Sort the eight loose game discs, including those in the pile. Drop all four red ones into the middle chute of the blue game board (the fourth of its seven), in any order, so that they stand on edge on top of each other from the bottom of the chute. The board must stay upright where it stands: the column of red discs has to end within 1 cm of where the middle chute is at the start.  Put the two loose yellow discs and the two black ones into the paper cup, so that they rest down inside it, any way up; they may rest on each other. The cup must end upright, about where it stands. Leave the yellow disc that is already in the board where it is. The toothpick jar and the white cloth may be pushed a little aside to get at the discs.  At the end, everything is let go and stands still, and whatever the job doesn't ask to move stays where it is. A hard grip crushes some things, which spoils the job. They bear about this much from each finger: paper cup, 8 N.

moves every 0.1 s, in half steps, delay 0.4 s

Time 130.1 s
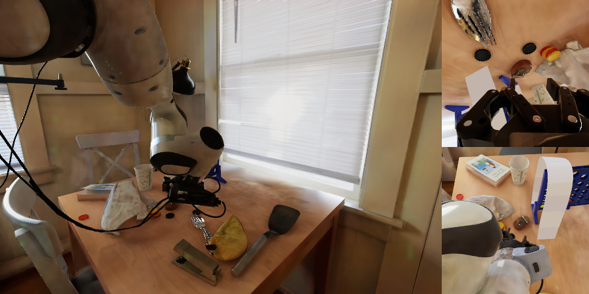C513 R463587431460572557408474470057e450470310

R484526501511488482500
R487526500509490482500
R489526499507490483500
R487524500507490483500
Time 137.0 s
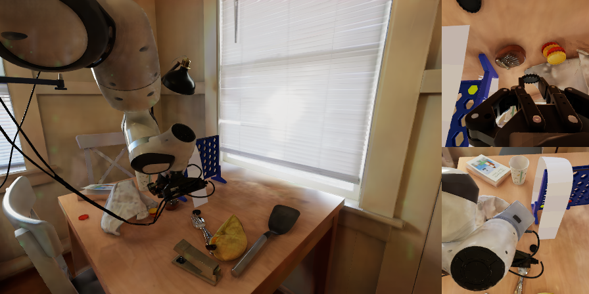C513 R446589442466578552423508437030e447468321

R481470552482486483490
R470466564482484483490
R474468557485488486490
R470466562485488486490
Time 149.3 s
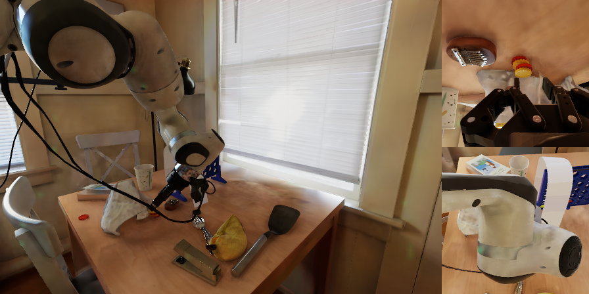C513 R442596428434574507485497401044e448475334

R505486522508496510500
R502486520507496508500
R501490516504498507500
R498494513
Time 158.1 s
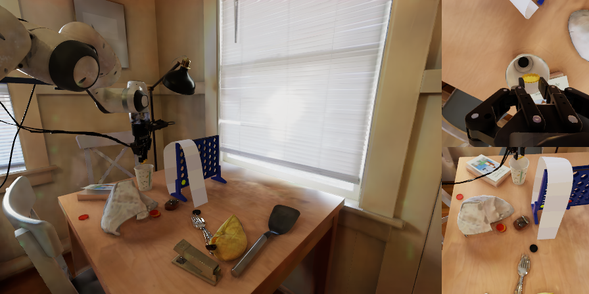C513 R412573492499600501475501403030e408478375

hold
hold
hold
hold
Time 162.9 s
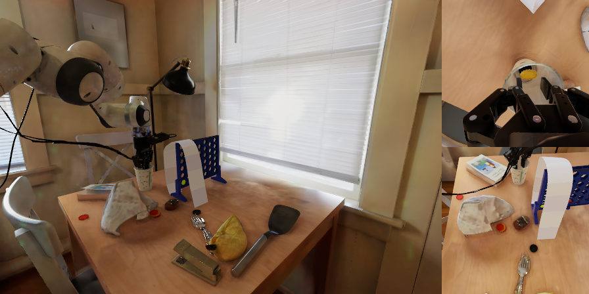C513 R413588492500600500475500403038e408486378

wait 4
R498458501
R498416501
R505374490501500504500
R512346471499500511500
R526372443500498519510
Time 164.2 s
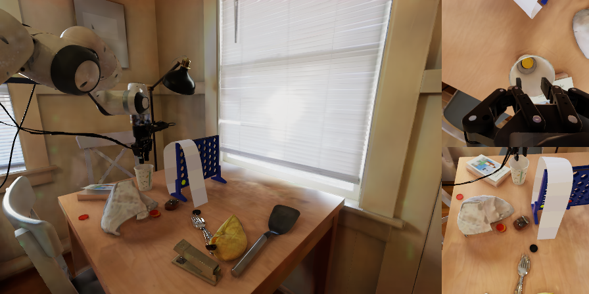C513 R413572494499600503474503403041e409478374

R526500420507492523500
R529502415509492527500
R525500429509492520500
R531502427509494520500
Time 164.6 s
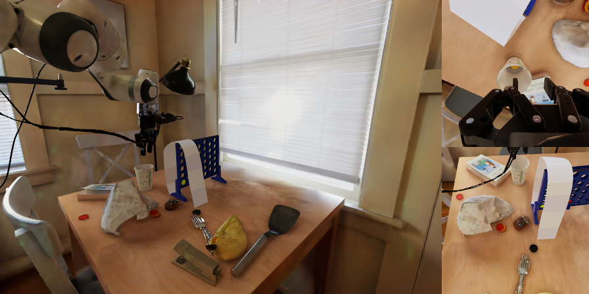C513 R420562483488599503474500403049e415468364

R529508427509494522500
R531512421510492524500
R528508436511494520500
R530514438511494520500
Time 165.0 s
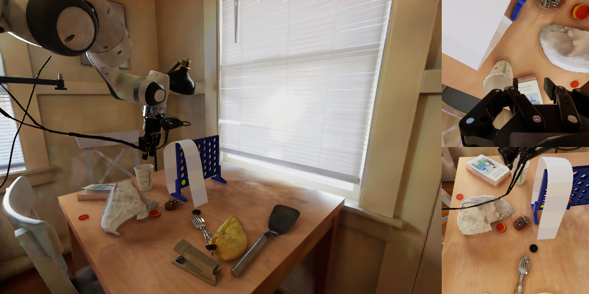C513 R426564471477597505476499403048e421462356

R528518438511494522500
R529522434512492525500
R526516450511494522500
R526522451512494523500
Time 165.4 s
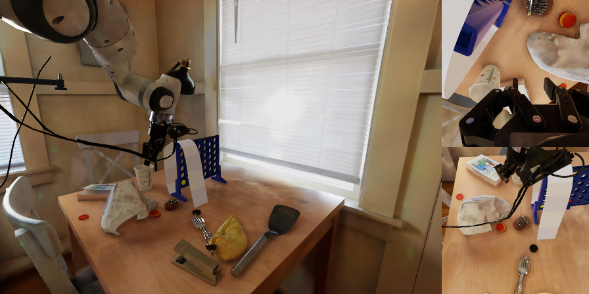C513 R431567460468594506478499403048e425459348

R525528454511492526500
R524538450512492530500
R519532462511492526500
R518538465510492530500
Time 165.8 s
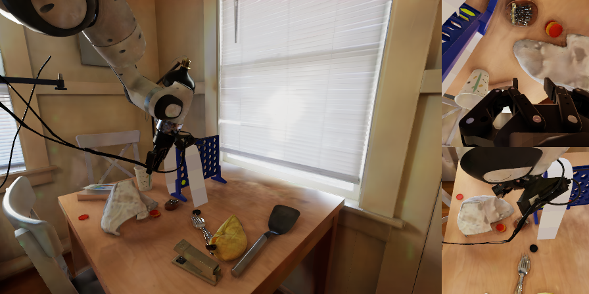C513 R436572449459591507479498402048e430459342

R514544466509490535500
R514548466510490537500
R515542476511492534500
R514542491512494530500
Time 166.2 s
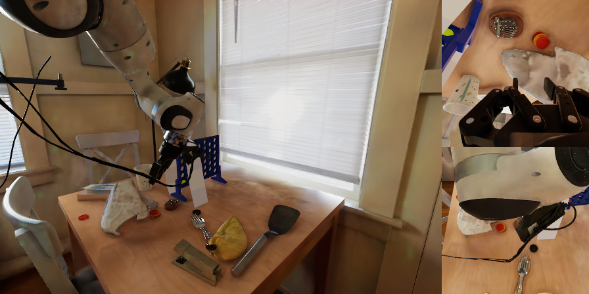C513 R441578440451587508481498402048e435461338

R508538504510494524500
R503534510511494520500
R502528512510494518500
R504522513509496514500
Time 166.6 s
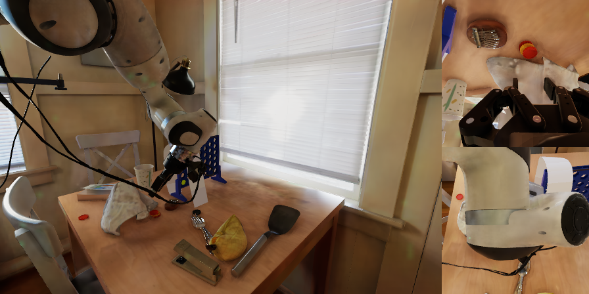C513 R442586431440580507484497401048e441467335

R508518512508496512500
R511514513508496512500
R511514513508496512500
R510514511508496510500
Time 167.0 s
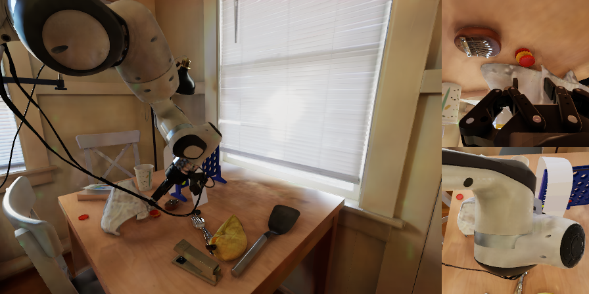C513 R442593430435576507485497401048e446472335

R510514511508496510500
R510510511508496510500
R511504513507496508500
R511500515507496508500
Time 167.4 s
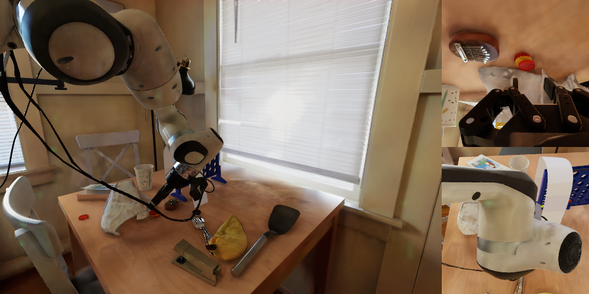C513 R441596429433574508486497401048e447475335

R511498515507496508500
R513496513506496506500
R511496513506496506500
R511498513506498506500
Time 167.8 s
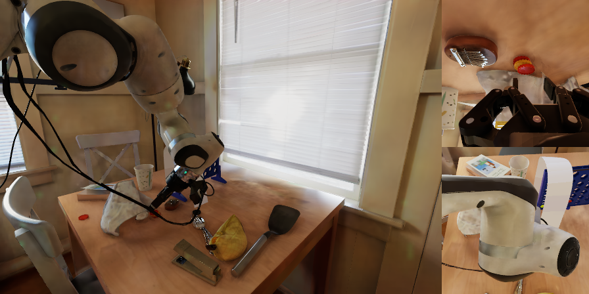C513 R441598429432573508486497401048e448476335

R508498512504498505500
R505500509
R502500506
R499498503
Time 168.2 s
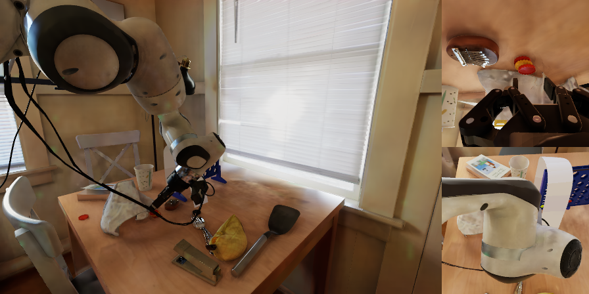C513 R442597429431572508487499401048e449478336

R498498501
hold
R499498496
R501498496
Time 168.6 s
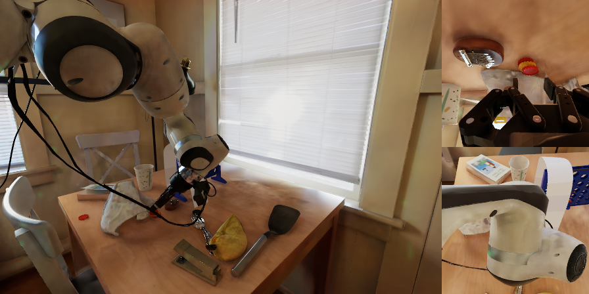C513 R443598430429570509488500401048e450480336

R501498496
R501498496
R501498496
R499498496
R497504497
R494512496
R492516496
R492522494
R491524497
R491524499
R492524502
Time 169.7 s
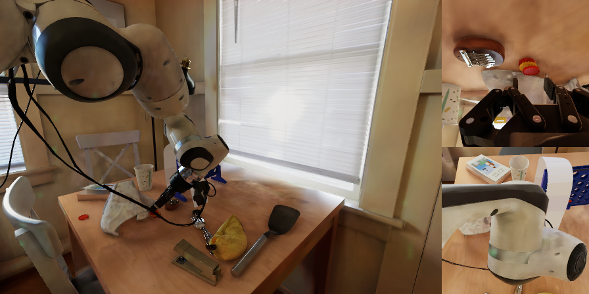C513 R442598431429570508488500401048e450480337

R491524505
R494522506
R494520508
R496518508
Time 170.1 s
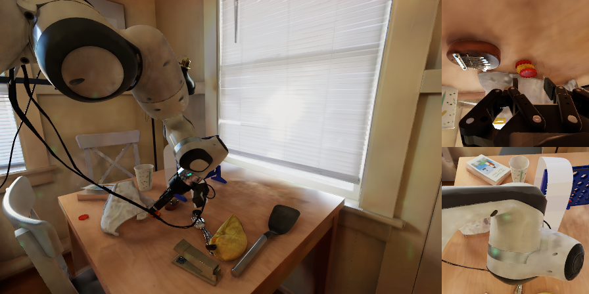C513 R442599429429570507488498401048e450480337

R498518507
R498518507
R498516507
R497510505
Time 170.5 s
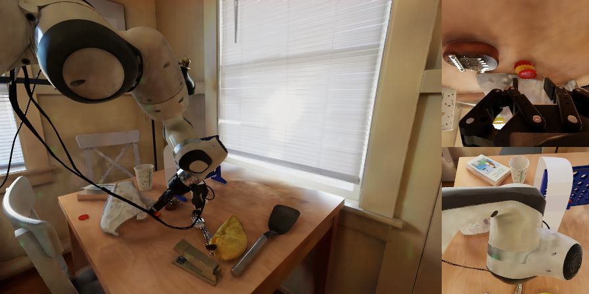C513 R441600429429570507489498401048e450480337

R499506503
hold
hold
hold
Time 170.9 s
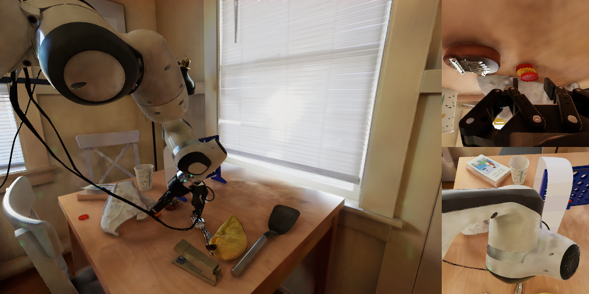C513 R441602430429570508488499401048e450481337

hold
hold
hold
hold
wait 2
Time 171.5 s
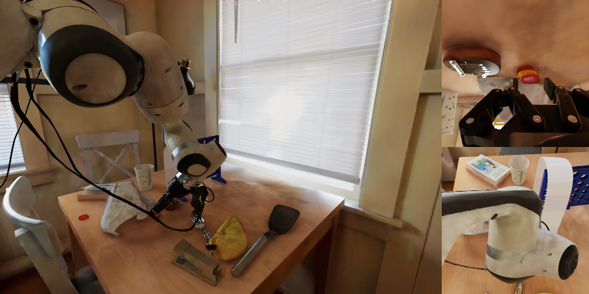C513 R441603430430571508488500401048e450482337

hold
R504496499
R504494501
R504494501
R504496499
R504496499
R504496499
R502496499
R502496499
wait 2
R500498500500500500460
R499498498500500500460
R499498498498500501460
R499498498498500501466
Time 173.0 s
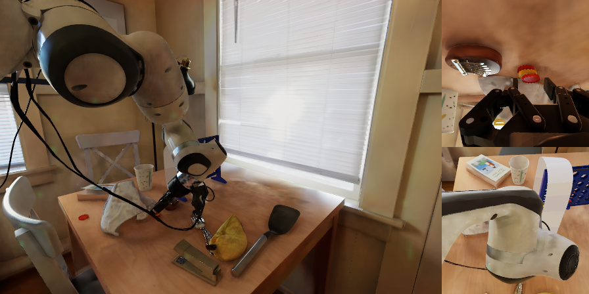C513 R441602430430571509488500401048e450482337

R499500498500500500471
R499500498500500500471
R499500498500500500471
hold
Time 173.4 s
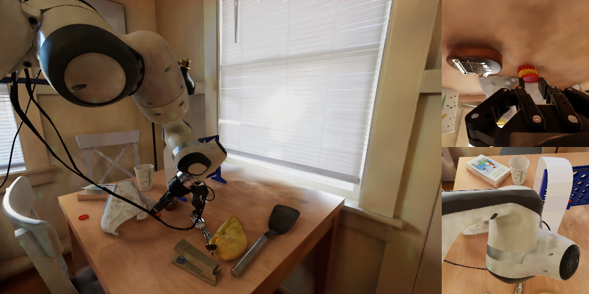C513 R441602430430571509488500401030e450481337

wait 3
R503470501494506502490
R506442504489512506490
R512420511480522511490
R518410517473530515490
R523416524468536517490
R523426526466538517490
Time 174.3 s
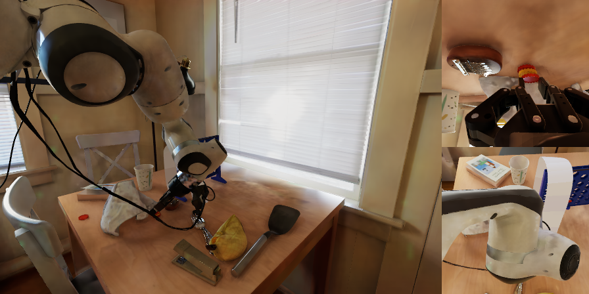C513 R442602430430571509487499401030e450481337

R522438529464540520490
R523446531464540520490
R523450532464540520490
R526450534464540518490
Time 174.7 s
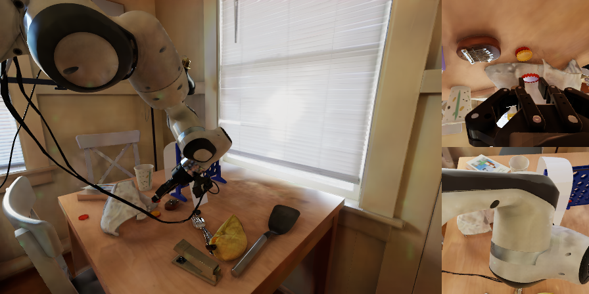C513 R444589431428568509473484405030e448477336

R526450534464540518490
R526448536464540518490
R526446534464540518490
R526446534464540518490
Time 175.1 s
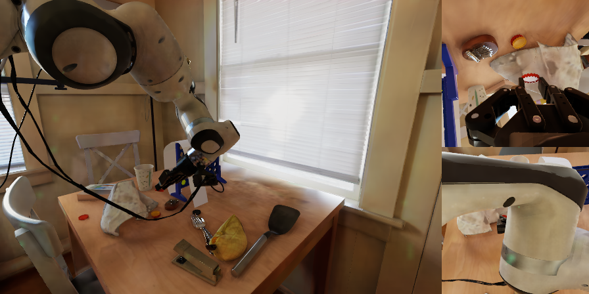C513 R448580434424564512458464417030e448476336

R528446533464540518490
R528448533464542518490
R528448533466542517490
R526448534466540517490
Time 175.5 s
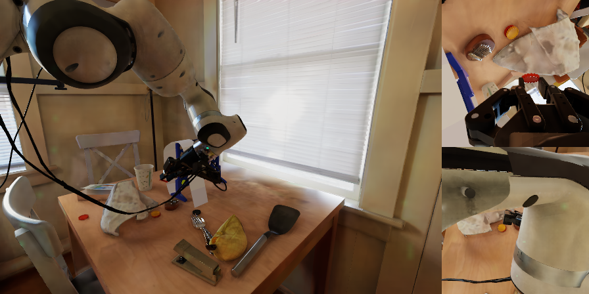C513 R451572438421560516446446435030e447476337

R526448534464540518490
R526450534464540518490
R528452533464540518490
R528454533464540520490
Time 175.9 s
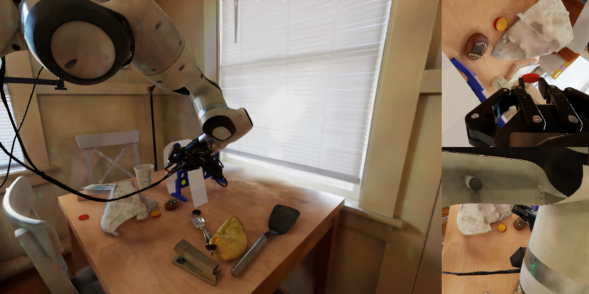C513 R455564441420557522440432458030e446475338

R528454533464540520490
R528456535464540520490
R526458536464540520490
R527458537464540520490
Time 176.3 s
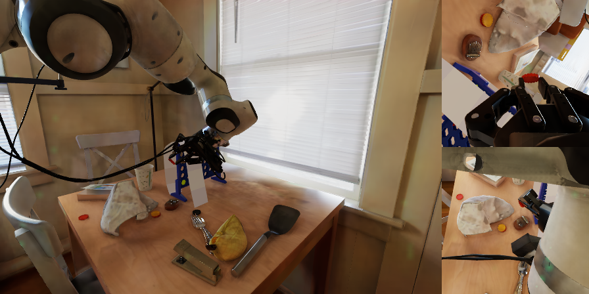C513 R459557445421555528440422483030e445474338

R527460537464540520490
R527462537464540518490
R528466539464542518490
R527468544464542518490
